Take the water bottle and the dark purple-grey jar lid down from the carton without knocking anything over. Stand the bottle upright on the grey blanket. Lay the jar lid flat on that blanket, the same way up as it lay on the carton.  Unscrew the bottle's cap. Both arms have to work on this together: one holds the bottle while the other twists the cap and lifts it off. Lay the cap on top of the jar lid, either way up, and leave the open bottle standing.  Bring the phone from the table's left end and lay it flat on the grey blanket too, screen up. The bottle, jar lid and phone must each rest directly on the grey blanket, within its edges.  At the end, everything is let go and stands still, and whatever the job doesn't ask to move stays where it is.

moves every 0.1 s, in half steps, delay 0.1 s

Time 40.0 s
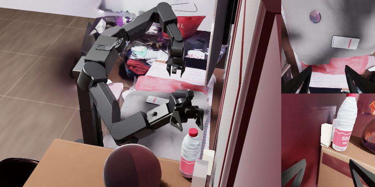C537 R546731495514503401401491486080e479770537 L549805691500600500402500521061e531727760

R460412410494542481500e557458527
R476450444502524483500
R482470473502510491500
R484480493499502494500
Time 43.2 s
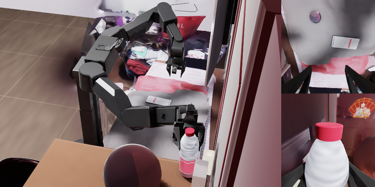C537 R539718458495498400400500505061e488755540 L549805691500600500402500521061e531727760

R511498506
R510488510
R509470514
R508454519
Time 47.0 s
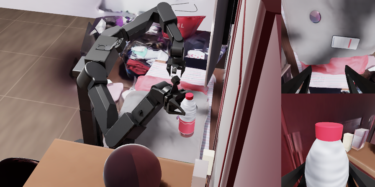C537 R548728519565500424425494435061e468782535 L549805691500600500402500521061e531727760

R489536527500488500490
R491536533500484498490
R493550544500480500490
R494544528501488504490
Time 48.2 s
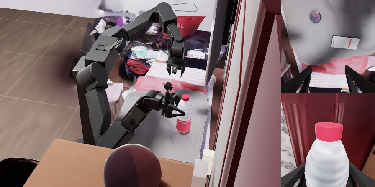C537 R549751547589499455455494411061e457799538 L549805691500600500402500521061e531727760

R497540531502488502490
R496540538500484498490
R497554552502478502490
R497552533503486505490
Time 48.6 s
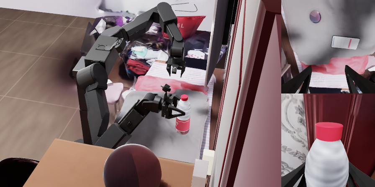C537 R550759557594499467467494406061e454804540 L549805691500600500402500521061e531727760

R495540532502488502490
R494540540500486500490
R495562554503482503490
R498552537503488505490
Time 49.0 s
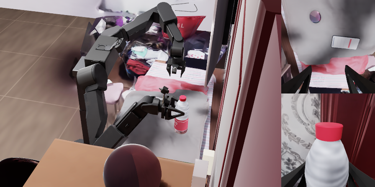C537 R549765566597498477477494403061e451809543 L549805691500600500402500521061e531727760

R497548535503494503490
R495544542500496502490
R494560557503494503490
R497552542503496505490e493538532
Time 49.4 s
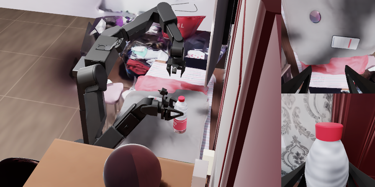C537 R549773575598498481481493402061e450814547 L549805691500600500402500521061e531727760

R496550540e493540534
R494544540502498500490
R494560557503494503490
R494554538501498506490
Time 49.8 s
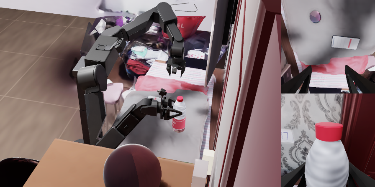C537 R548780584598497483483493402061e450821553 L549805691500600500402500521061e531727760

R494550540503496505490
R492548541
R493562553503496503490
R495558544504494507490
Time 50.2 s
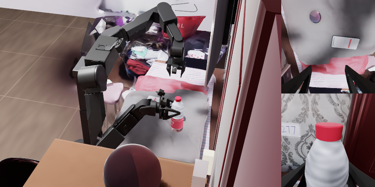C537 R548786592599496485485494401061e449826559 L549805691500600500402500521061e531727760

R495558536502498508490 L498502492500510500500
R495556534e477534544 L496502482500520500500
R495568552503498505490 L499502476502524500500
R497566542504496509490 L500502482500516500500
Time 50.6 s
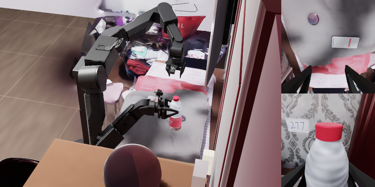C537 R546792601599496487487494401061e448831566 L548805690499600501405499530061e532727759

R495562536500498508490 L502502481500516498500
R495556536 L500504482500520500500
R493570555504498507490 L496504474500524500500
R495566544502496510490 L500504480500516500500
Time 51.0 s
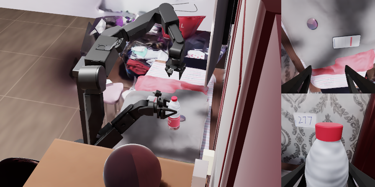C537 R545801612599496490490495401060e445836574 L547805685500600501411500545061e534726754

R493562536500498508490 L498504482498516500500
R494558538499500504490 L497506478498520500500
R491570555502496508490 L496506474500524500500
R491566545502496510490 L498506480500516500500
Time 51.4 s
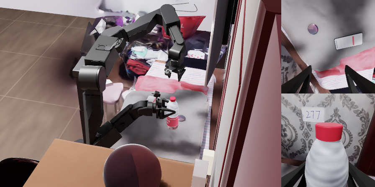C537 R544809622600496493493495400060e443840581 L547805682500600501418500558061e537727750

R492564537500498508490e472516539 L497506468500514502500
R492562541e471518545 L493508457500518502500
R493572553502498508490 L491510441500522500500
R492566539502498508490 L493508459498516500500
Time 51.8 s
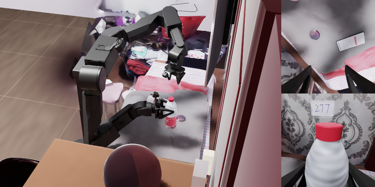C537 R543817630600496495495494400060e440843588 L545805674500600501426499567061e540727742

R493574526500500508490 L492510455498514500500
R494582520499500506490 L491510441500516500500
R494600522500500510490 L485514419500520500500
R493584514500500510490 L488512441500514500500
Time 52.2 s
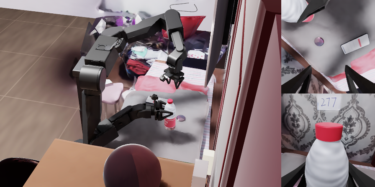C537 R543827636600495497497494400060e438844591 L543806664501600501434500575061e543728733

R491560508500500510490 L491512449498512502500
R492538502501502506490 L491510440498514502500
R494534499 L490512424500518500500
R494532499501502506490 L487510441500514500500
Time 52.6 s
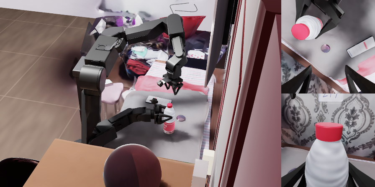C537 R543832637600496497497494400060e436844593 L540808652500600501443499582061e545730721

R493530497500500508490 L495514456498506500500
R493524497501500506490 L499516465498504500500
R493522497 L494518464
R493522495 L491514465498506500500
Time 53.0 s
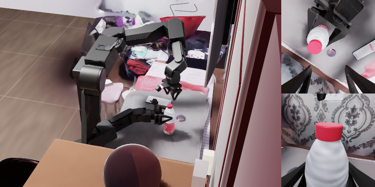C537 R543833637600497497497494400060e436844593 L539810645501600501447499585061e546732712

R493522495499502506490 L495512475
R493518497 L498510480
R496514499 L496510482500502502500
R496514499 L496510482
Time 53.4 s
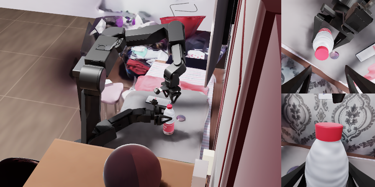C537 R542834637600498497497494400060e435844593 L538811641501600501449500586061e546733708

R496514501 L496510482
R496510501 L496510482
R496510501 L497508486500502502500
R496508501 L496508493
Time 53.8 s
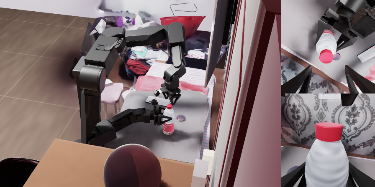C537 R542834637600498497497494400060e435844593 L538812638501600501450499587061e546734705

R498508500 L499506496
R498508500 L500506498
R500508500 L500506498
R500508500 L498506498
R500506500
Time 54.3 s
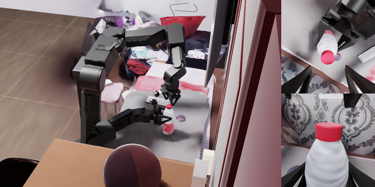C537 R542834637600498497497494400060e435844593 L538813638500600501450499586061e546734704

R500506500
R500506500
R500506500
R500506500 L500514498
R500506500 L500526498
R500506500 L496524499
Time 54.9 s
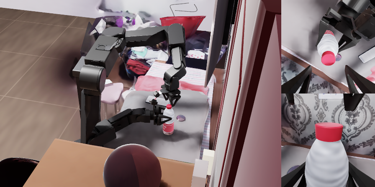C537 R542834637600498497497494400060e435844593 L538815638500600501450499587061e546736704

R500506500 L496518499
R500506500 L500516498
R500506500 L498514500
R500506500 L498514500
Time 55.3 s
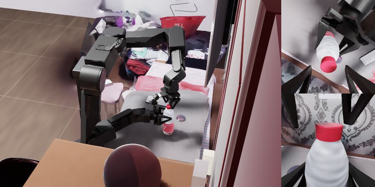C537 R542834637600498497497494400060e435844593 L538818638500600501450499587061e547739703

R500506500 L500512500
R500506500 L500514500
R500506500 L498510498498500500460
R500506500 L500504498498500500460
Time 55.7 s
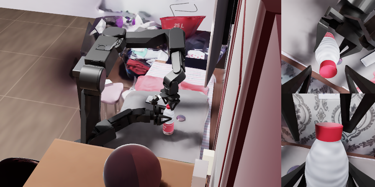C537 R542834637600498497497494400060e435844593 L538821637500600501450499587048e547741703

R500506500 L498500500500500500460
R500506498 L500500502500498500472
R500506498 L500500502500498500473
R500506500 L500500502500498500473
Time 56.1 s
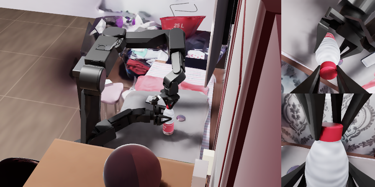C537 R542834637600498497497494400060e435844593 L537821637500600500450500587028e547741704

R500506500 L500500502500452500490
R500506500 L500500502500404500490
R500506508 L500500510502394498490
R498506511 L495500513502396500490
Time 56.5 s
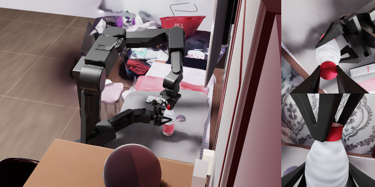C537 R542835635600498495494494400060e435844593 L538821636500600499416500554028e548741705

R498506511 L492498512502396500490
R498506511 L495500513500394502490e500496502
R498506509 L494500511500394502490e501502494
R500506508 L498498509502396498490
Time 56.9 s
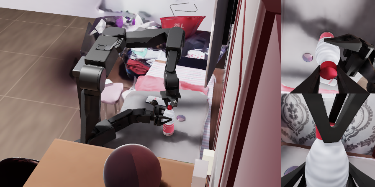C537 R542834636600498496496494400060e435844593 L538820637500600500407500464028e548743706

R499506504 L497500503500394500490
R498506502 L494504501498394500490
R498506502 L496498499500440502490
R500506502 L498492498499486504490
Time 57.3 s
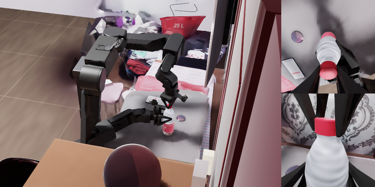C537 R542835636600498496496494400060e435844593 L537819637501600500449500414028e548750703

R500506502 L502492502
R500506500 L500496502
R500504502 L501496504
R500506500 L501496504
R500504502 L501498504
R500504502 L501498504
R500506502 L501496504
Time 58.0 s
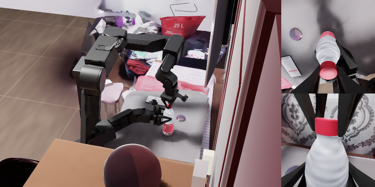C537 R542834636600498496496494400060e435844593 L537819637500600500449500414028e548751703

R500504502 L501498504
R500506500
R500506500
R500506500
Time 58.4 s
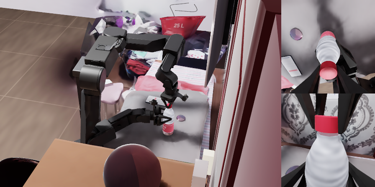C537 R542834636600498496496494400060e435844593 L537819637500600500449500414028e548749704

R502506500 L503478503
R500506500 L505452505
R502506498 L526460525
R502506498 L544482542
R502506498 L540502553
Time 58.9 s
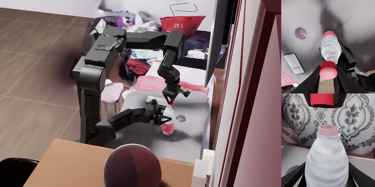C537 R542834637600498496496494400060e435844593 L542812641499600499450499413028e548745708

R502504500500500502519 L538512553
R502506500500500502519 L539512549
R502504498500500502517 L545512558
R503492497 L535508541
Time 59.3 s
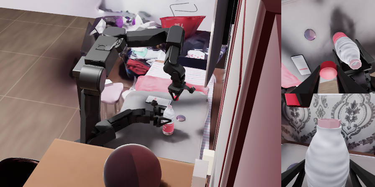C537 R541837637600501496496494400076e434844593 L548815650498600500450499414028e548744718

R505484497501500496517 L532520534
R503486497501500496517 L536534533
R503488497501500496510 L541546549
R504490499 L533538540
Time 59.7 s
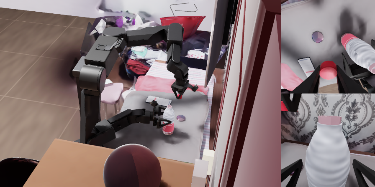C537 R541837637600501497497494400093e434844594 L555819659499600499448499415028e548745727

R487492499 L519548522
R471494498 L514564509
R457496501 L514582516
R462508502 L509560514
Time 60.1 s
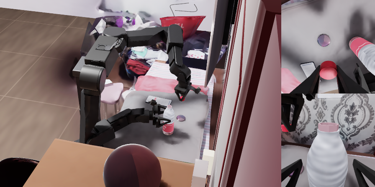C537 R538835637600499496496495400093e432844593 L557830663499600499448499414028e547751730

R461504498 L512554510
R458496493 L511564504
R445498493 L505584505
R458502497 L499566504
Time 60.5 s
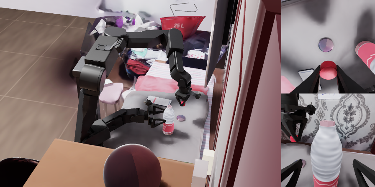C537 R532835636600499496496495400093e427843592 L559839664499600499449499414028e548757730

R463490481 L504558501
R460478466 L509564496
R452478457 L506578499
R463486469 L496566499
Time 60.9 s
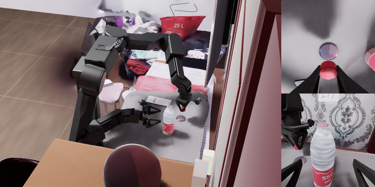C537 R525833633600499498497495400093e420841588 L560851666499600499450499413028e547765730

R473482467 L501530494
R476480466 L504508489
R474484465 L503500487
R480488472 L503500487
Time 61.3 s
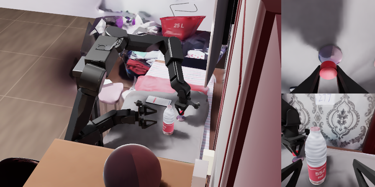C537 R520829627600499498498495400093e415837581 L559857667498600500451499413028e547769729

R483490477 L503502487
R485492479 L502502489
R486496483
R486496483e478490492
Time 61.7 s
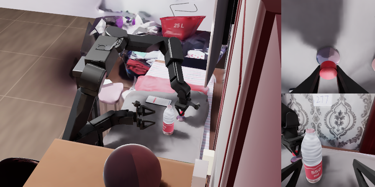C537 R518827624600499498498495400094e413835578 L560857665499600500450499414028e547769728

R486494484
R486496483
R489496488
R492498490
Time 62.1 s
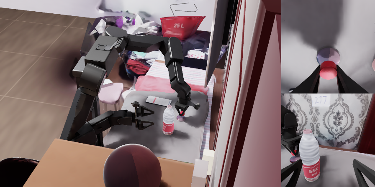C537 R516826622600499497497495400094e411834577 L560857665499600500450499414028e547769728

R495500495
R495502495
R495502495
R495502495
R497502497
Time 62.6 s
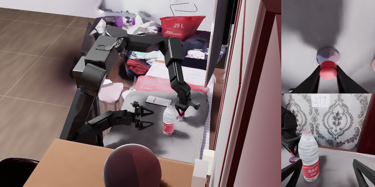C537 R516826621600499497497495400094e410834576 L560857665499600500450499414028e547769728

hold
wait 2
L498514502
L498530502
L495530503
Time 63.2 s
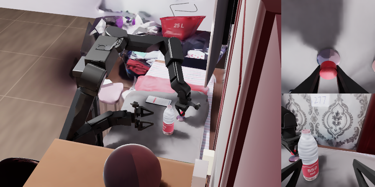C537 R516826621600499497497495400094e410833576 L561858665500600499449500414028e547770727

L491528504
L496514501
L498512500
L498510500
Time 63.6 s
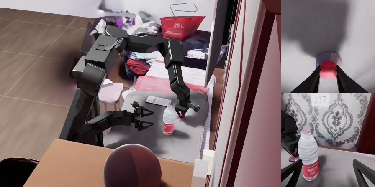C537 R516826621600499497497495400094e410833576 L560862665500600500450500414028e547772727

L494512501
L496508501500500500517
L496506501500500500517
L494504501500500502516
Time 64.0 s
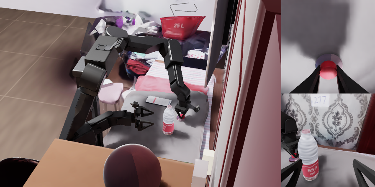C537 R516826621600499497497495400094e410833576 L561862665500600500450500414035e547773727

L494504501
L494506501
L496504501
L496502501
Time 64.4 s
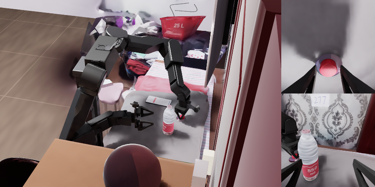C537 R516826621600499497497495400094e410833576 L560863665500600500450500414044e547773727

L498474502500500500510
L499448504500500500510
L502412520498502498515
L504388536498502498510
